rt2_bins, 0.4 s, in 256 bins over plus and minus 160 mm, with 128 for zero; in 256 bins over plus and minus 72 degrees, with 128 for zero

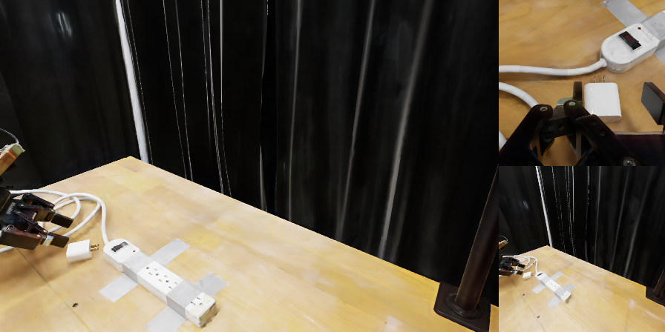R 430 177 71, 67 -39 -63, -51 -86 0, 61. Camera 275 -424 451, 71 56 -43, 62 -78 0

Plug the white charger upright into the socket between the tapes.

0 132 126 114 128 128 128 75
